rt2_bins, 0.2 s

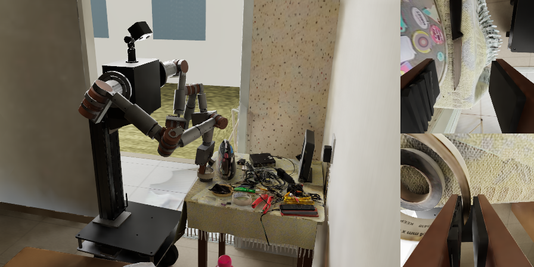R 393 -137 79, -14 -4 -99, -2 -100 4, 7. L 317 163 147, 18 -10 -98, -98 0 -18, 36. Camera 933 -1683 876, -32 88 -34, 94 34 0

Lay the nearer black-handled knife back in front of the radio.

0 128 130 128 128 128 128 255 128 128 128 128 128 128 130
